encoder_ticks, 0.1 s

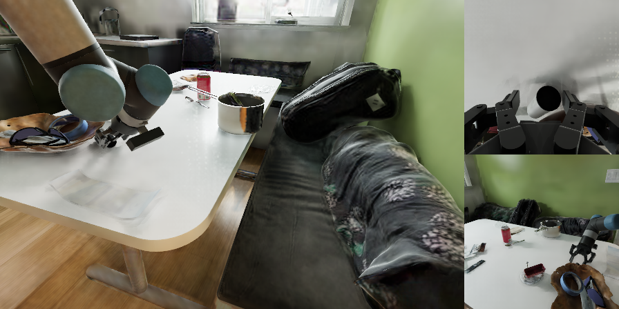R joints -202 -60 130 -131 -50 49, 431 138 24, -10 73 -67, -99 -14 0, 56. Camera 200 -498 330, 67 55 -50, 65 -76 4
-254,1367,3523,558,1477,2606,56

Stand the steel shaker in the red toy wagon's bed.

-248,1368,3526,551,1480,2612,56
